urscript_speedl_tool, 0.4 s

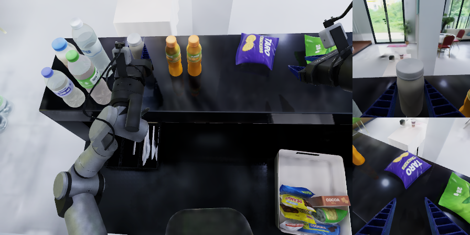R 298 573 396, -37 62 69, 88 0 47, 56. L -179 587 498, 5 5 100, 100 0 -5, 47. Camera 1099, -8 92 39, 100 9 0

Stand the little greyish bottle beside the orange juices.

speedl(in_tool([0.000, 0.000, 0.000, 0.00, 0.00, 0.00]), a=5) # right
rq_move(116) # right
speedl(in_tool([0.016, 0.022, -0.026, -0.03, -0.02, 0.00]), a=5) # left
rq_move(179) # left
